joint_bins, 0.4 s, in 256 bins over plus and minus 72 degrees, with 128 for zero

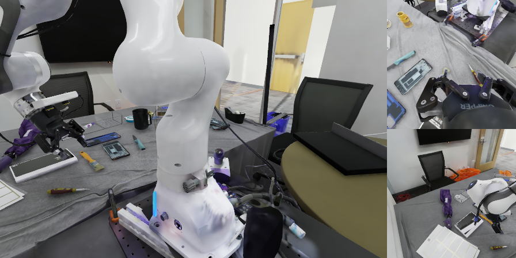R joints 14 28 13 -116 -14 106 -5, 388 159 103, -48 -39 -79, -63 77 1, 87. Camera -315 224 433, 72 -58 -38, -63 -78 0

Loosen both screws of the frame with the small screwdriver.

153 153 129 155 118 97 125 104
